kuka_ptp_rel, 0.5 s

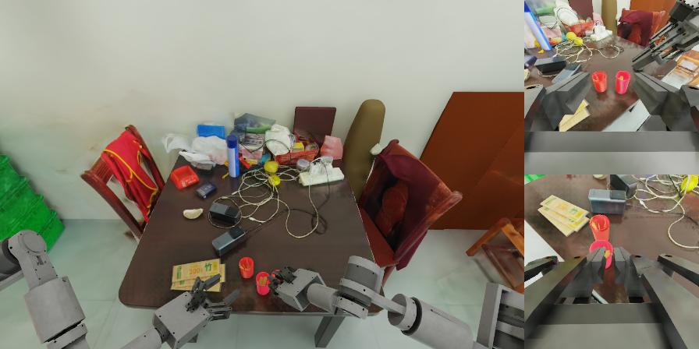R joints 117 -86 -134 -96 5 69 28, 461 -39 122, 52 39 -76, 64 -77 5, 11. L joints 45 70 41 -109 43 87 -121, 414 104 172, 68 -57 -45, -64 -77 0, 60. Torso joints 88. Base. Camera 105 -1 900, 73 0 -68, -1 -100 0

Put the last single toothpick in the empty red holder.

R: PTP_REL {A1 11.90, A2 -1.24, A3 6.03, A4 3.04, A5 18.01, A6 23.19, A7 -12.17}
R: GRIP(12.2)
L: GRIP(61.6)
